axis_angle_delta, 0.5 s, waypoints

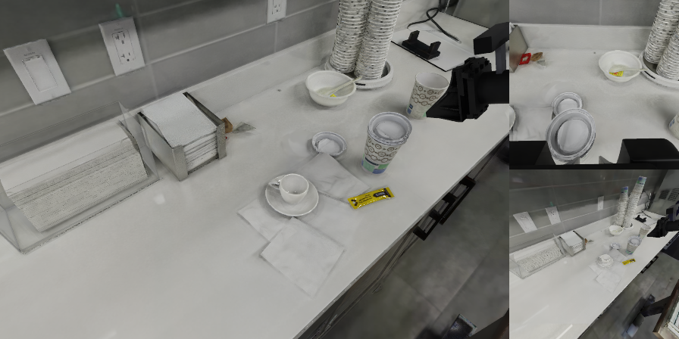R 485 -10 190, 85 4 -52, 5 -100 0, 22. Camera 303 622 592, 52 -43 -74, -62 -78 2

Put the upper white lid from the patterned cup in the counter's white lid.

position: 0.1 0.0 -1.6; rotation: -0.02 0.97 0.24 2.3; gripper: 2.3
